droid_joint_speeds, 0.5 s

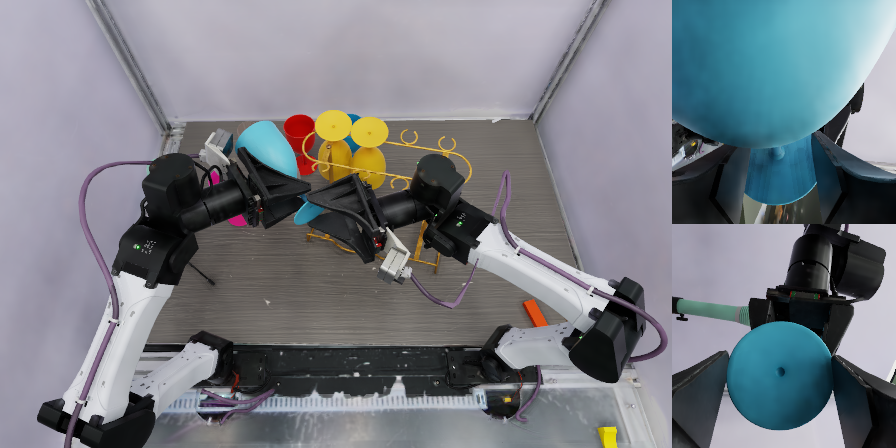R joints 46 74 65 13 -62 -91, 168 66 409, -32 95 3, -5 -5 100, 75. L joints -21 54 73 -32 36 -75, 199 95 420, 53 -83 -19, 0 -22 98, 45. Camera -170 25 965, 50 2 -87, -1 -100 -2

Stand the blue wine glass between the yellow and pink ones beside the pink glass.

[0.00, 0.00, 0.00, 0.03, 0.00, -0.01, 0.60, -0.01, 0.00, 0.00, -0.01, 0.00, 0.00, 1.00]
